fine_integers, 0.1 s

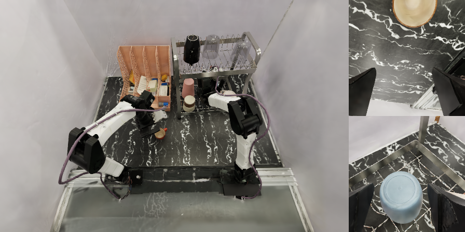R 541 -220 145, 81 -55 -19, -57 -82 -1, 84. L 229 191 121, 5 -14 -99, -94 -35 0, 88. Camera -125 11 849, 51 2 -86, 0 -100 -3
54055,-21993,14515,20733,-6539,17155,8446,22910,19141,12056,25041,-17344,1851,8835

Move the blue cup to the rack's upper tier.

53869,-22088,14226,20766,-6446,17071,8506,22899,19158,12079,25062,-17342,1844,8832
